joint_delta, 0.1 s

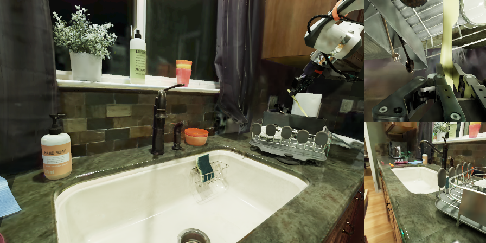R joints -6 8 -32 -109 35 141 -55, 592 -389 283, 54 -7 -84, 11 99 -1, 19. Camera 129 602 280, 82 -55 -19, -54 -84 7

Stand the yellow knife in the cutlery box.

R441488496484603463328481
